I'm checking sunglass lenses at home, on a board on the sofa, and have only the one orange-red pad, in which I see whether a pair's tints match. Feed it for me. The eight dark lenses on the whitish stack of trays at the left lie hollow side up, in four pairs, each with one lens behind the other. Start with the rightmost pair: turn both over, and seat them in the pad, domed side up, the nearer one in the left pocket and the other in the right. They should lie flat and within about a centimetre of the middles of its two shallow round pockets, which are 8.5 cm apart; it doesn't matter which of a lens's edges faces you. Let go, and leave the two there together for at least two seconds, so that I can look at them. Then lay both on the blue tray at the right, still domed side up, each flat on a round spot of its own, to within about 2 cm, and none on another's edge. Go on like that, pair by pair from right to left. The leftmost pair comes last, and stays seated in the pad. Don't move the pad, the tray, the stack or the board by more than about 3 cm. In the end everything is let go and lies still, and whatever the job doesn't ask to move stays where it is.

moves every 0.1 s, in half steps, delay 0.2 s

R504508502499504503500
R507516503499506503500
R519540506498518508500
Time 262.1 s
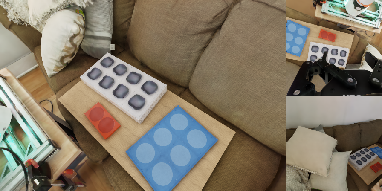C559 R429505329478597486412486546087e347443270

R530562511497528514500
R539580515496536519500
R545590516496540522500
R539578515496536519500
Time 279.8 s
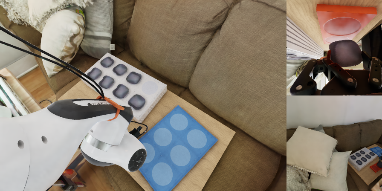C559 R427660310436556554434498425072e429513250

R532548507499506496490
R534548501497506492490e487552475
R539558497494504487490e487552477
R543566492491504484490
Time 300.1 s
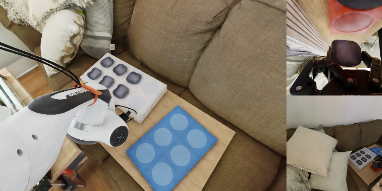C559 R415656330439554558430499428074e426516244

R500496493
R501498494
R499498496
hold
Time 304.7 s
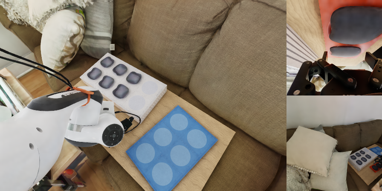C559 R421669322451573548431501428087e429516249

R489470498466492468500
R486478497462492466500
R486482497459492465500
R491486497460492462500
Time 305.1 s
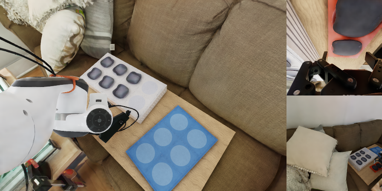C559 R420666323463585537433503426087e432507261

R495488496460492462500
R497488495461494461500
R498490494461494461500
R501492494466496465500
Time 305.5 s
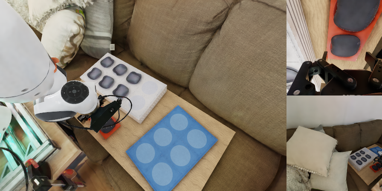C559 R419665323480596518438502421087e435500289

R501494494471498469500
R504496492480502478500
R505498487484504484500
R508500483490506490500
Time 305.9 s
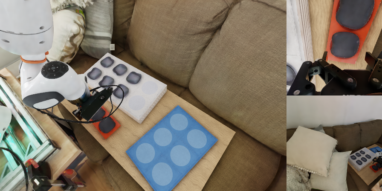C559 R418663325497600502443500418087e430499319

R509502482494506495500
R509504484495508496500
R507506485496508498500
R505504489496508498500
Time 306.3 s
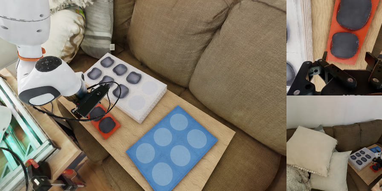C559 R418663324500600500443500418087e427499325

R502504496
R500504500
R498504501
R500504500
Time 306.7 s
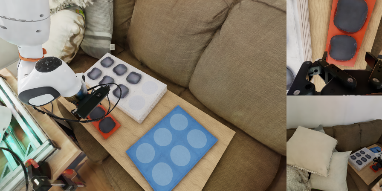C559 R419663322500600498441499419087e427499325

R500504500
R502504499
R502504499
R500504500
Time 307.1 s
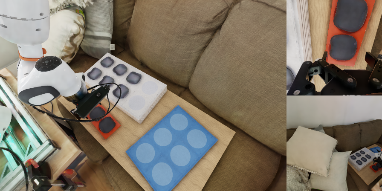C559 R418663322501600498440499420087e427499326

R500504500
R500504500
R501504502
R501504502
R504502502
R502502503
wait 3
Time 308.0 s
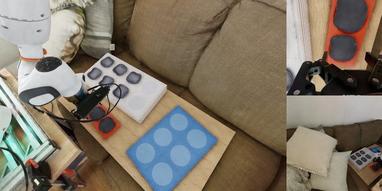C559 R419663322501600498440499420087e427500326

hold
R503514501
R506526501
R504540502
R503548501
R502552499
R502552499
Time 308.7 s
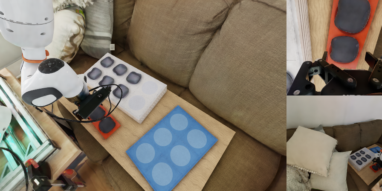C559 R419668323500600498440499420087e428504327

R502538499
R503524498
R504512499
R504504499
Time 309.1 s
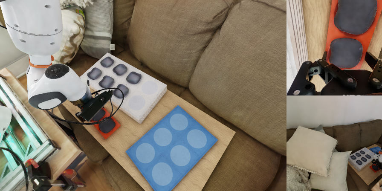C559 R419673323500600498440498420087e429509327

R504500499
R504498499
R503498498
hold
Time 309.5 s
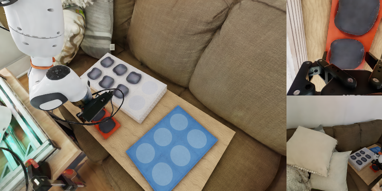C559 R419674323501600498440499420087e429510327

hold
hold
R502498499501498502479
R500496500501498502479
R500496500501500502475
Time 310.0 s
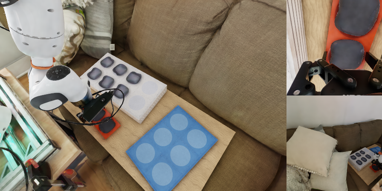C559 R419674323501600498440499420085e429510327

R493494497499500503484
R493488497499500503460e497486502
R493482497499500503460
R495462496499500503460
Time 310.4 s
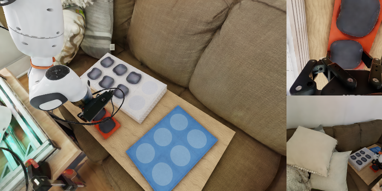C559 R420673323502600499441500419074e429509327

R498442494
R516428481499502503490
R533420470
R550432456501506504490
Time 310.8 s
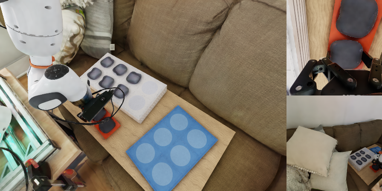C559 R423669322503600498440501420074e429505324

R560446447500506507490
R564460442500506507490
R541472457500504507490
R544480462501504504490
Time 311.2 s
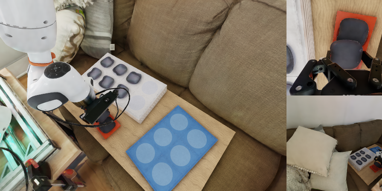C559 R433663314503600498437501422074e430498317

R550484466501504504490
R562486463501504504490
R552488469
R558486465501502504490
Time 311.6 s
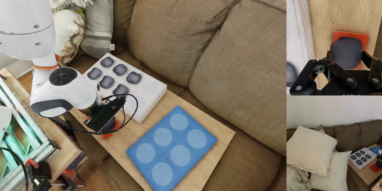C559 R440662308504600498435501424074e432495309

R561486461501502504490
R567486456501504504490
R554486466501502504490
R557488463501504504490
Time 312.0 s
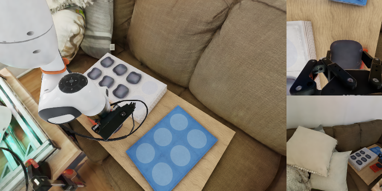C559 R450662301504600498433501426074e433494302

R560488464501504504490
R568488461502504506490
R554488473502502506490
R561488480502504506490
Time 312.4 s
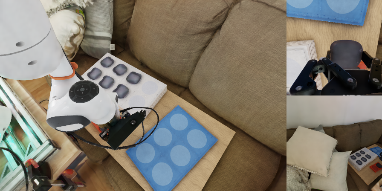C559 R460661294504600498431501428074e434493294

R567490485502504503490
R579490487502506503490
R558492497
R563498503503504505490
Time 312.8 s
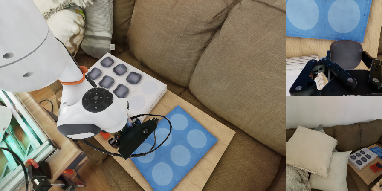C559 R470660288505600498428502430074e434493289

R570502510503506505490
R584506513502508503490
R568508514502506503490
R572514516502510503490e510532486
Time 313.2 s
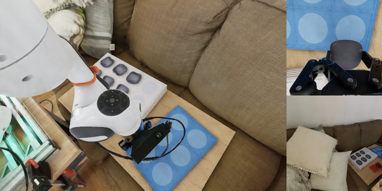C559 R481659286505600498427502432074e434494286

R574518520503512505490
R587518521502514503490
R572518516501512504490
R577518517501512504490
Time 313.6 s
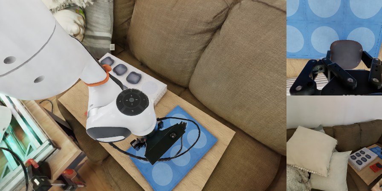C559 R492659286505600499424503435074e435497284

R580518521502512503490
R591518520502514503490
R574516520502512503490
R578518519502514503490
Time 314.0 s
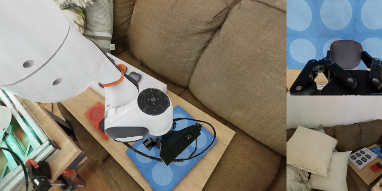C559 R506659286505600498421503439074e437502284

R582520521502514503490
R593520523504516502490
R577518525504514502490
R580520525504514502490
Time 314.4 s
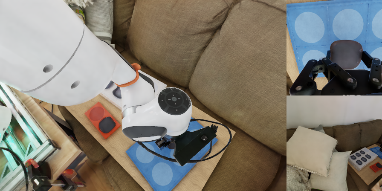C559 R516660286506600498419503442074e438508284

R585522524502516503490
R590522526502516503490
R574520527502514503490
R566528530501512502490
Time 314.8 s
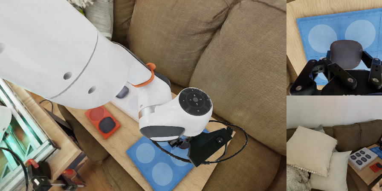C559 R527661285506600498416504446074e439516284

R556534529501510502490
R550536531501510502490
R544534528501508502490
R531534527501508502490
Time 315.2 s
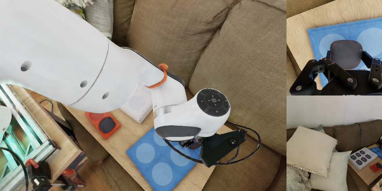C559 R536664286506600498414504449074e439526285

R524532527501506502490
R516530528502506503490
R512528528502506503490
R509522528502506503490
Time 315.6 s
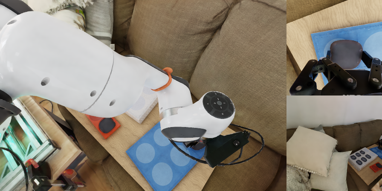C559 R538668286506600498414504450074e438534285

R508520529
R505520528
R503516529
R503512529
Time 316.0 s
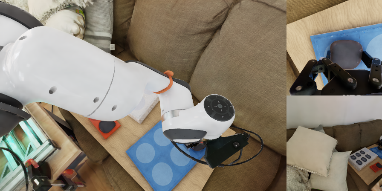C559 R539670285506600498413504450074e438538286

R501508530
R501506530
R501504530
R500502532
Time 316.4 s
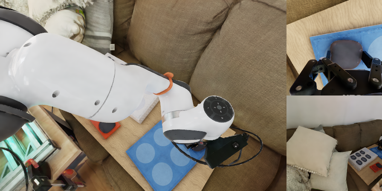C559 R539671285506600498413505451074e437540286

R501502526
R500502517
R500502507
hold
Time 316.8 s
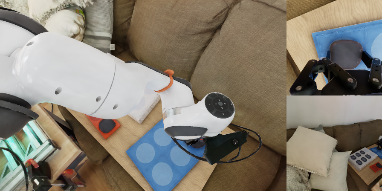C559 R539671290505600499412504452074e437542287

R498500494
R498500494
R498498494
R499498496
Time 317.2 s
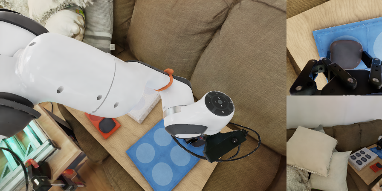C559 R539672289505600499412504452074e437542288

hold
hold
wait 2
R500498500500498500514
R502496499500498500513
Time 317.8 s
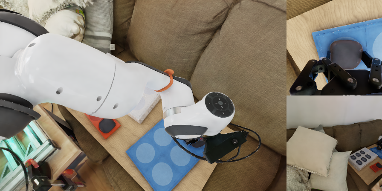C559 R539672289505600499412504452074e437542287

R502490499500498500513
R502484499500498500508
R499474498
R499468498
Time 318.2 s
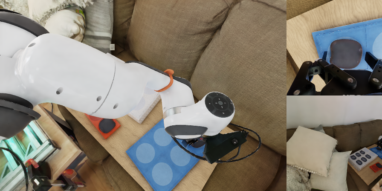C559 R540671289505600499412504452087e437542287

R477458499
R456450499
R426452498499496503500
R400456496499494503500
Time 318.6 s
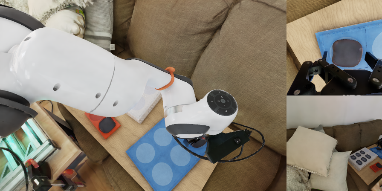C559 R540667289506600499412505452087e438535287

R392462494498494504500
R378466491498494504500
R372470490498492504500
R368470488498492504500
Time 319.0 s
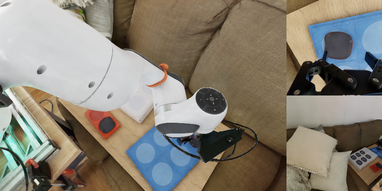C559 R531665290506600500413505452087e439524286

R394472487497492502500
R397470488497492502500
R396470489496490501500
R386472489496490501500
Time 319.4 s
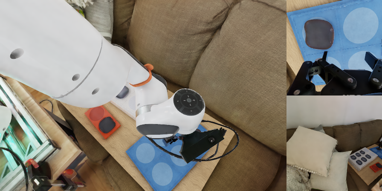C559 R516665289504600500413504450087e439512285

R401474490497490499500
R398472490497492499500
R397470491497492499500
R387470490498490501500
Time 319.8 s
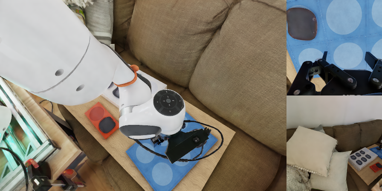C559 R504664289504600500414503449087e438506285

R411470491498490501500
R408470493497490499500
R405470492497490499500
R393472493497490499500
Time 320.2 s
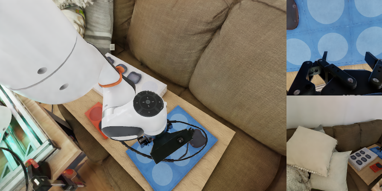C559 R493664288503600500415502447087e437502285

R409472494497492499500
R406472501497490499500
R405472509497490499500
R398474514497488499500
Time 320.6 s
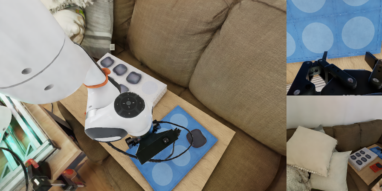C559 R480664288502600499416501446087e436498286

R395476523497488499500
R392478530499488498500
R396480535499488498500
R395480538499490498500
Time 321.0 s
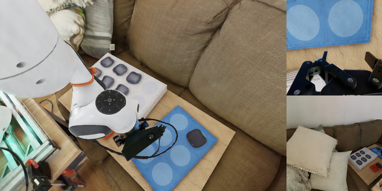C559 R466664292501600499419501442087e435496290

R399480540497492499500
R402482541497492499500
R425480529
R429484527499496498500
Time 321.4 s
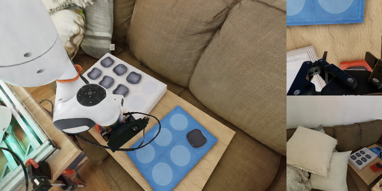C559 R452665299500600499422500437087e435496296

R433488522
R434492521499498498500
R438496519
R456496513
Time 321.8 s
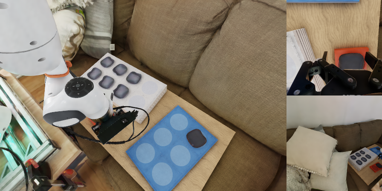C559 R444665303499600499423499436087e434497302

R464498510498498497500
R471500508
R472502505
R473502504
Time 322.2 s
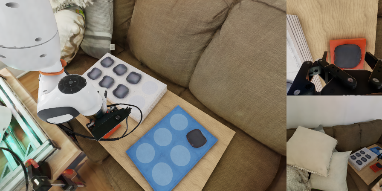C559 R439666306499600499424498435087e434498306

R473502504501500497500
R478498500
R481500501
R484502501
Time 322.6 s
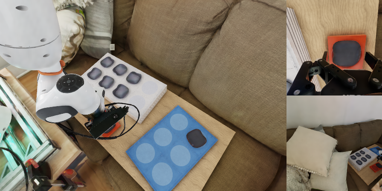C559 R436667307499600498425498434087e434500308

R487502502
R489502502
R492500503
R495498503
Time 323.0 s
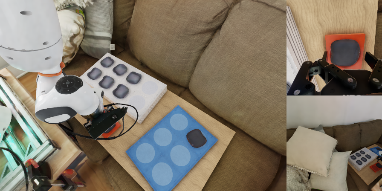C559 R435668307499600498425498434087e434501308

R497496502
R498496504
R497496502
R494496499
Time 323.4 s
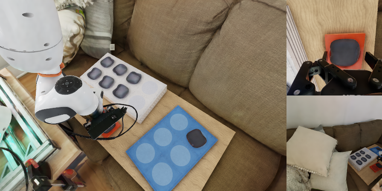C559 R435668307500600499425499434087e434502308

R493496497
R495496496
R498496494
R499496496
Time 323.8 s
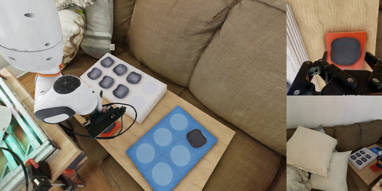C559 R434668307500600499424500435087e434502309

R501496497
hold
hold
hold
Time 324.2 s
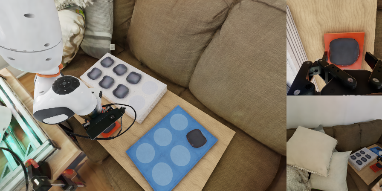C559 R434668307501600499424500435087e434502309

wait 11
R499512503
R501522504
R501534504
R501544504
R502544503
R504540502
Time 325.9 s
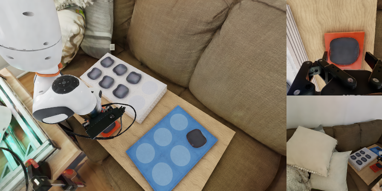C559 R434668307500600499425499434087e434502309

R504532502
R507528503
R507524503
R505520504
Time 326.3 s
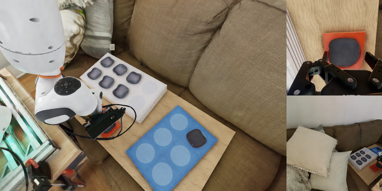C559 R434670307500600498425499434087e435505310

R502516503
R501510502
hold
hold
